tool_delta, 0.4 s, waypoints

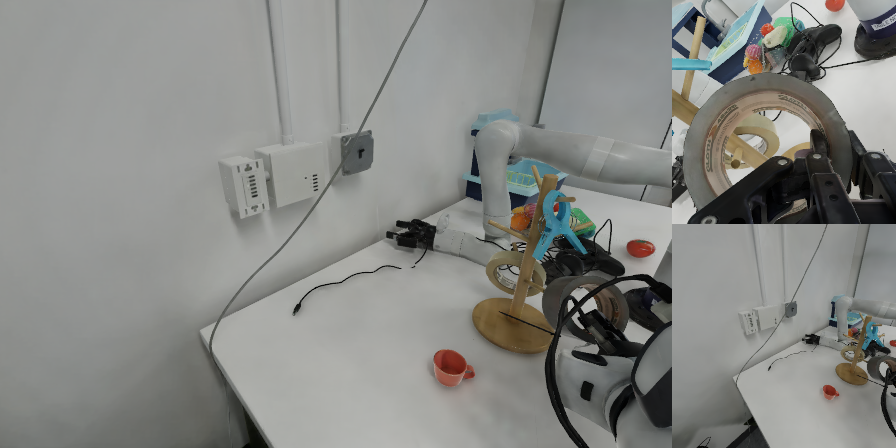R 407 394 383, 46 29 84, 56 64 -53, 18. Camera 547, -2 45 89, 100 4 0

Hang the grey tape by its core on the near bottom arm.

R479489504506514501482
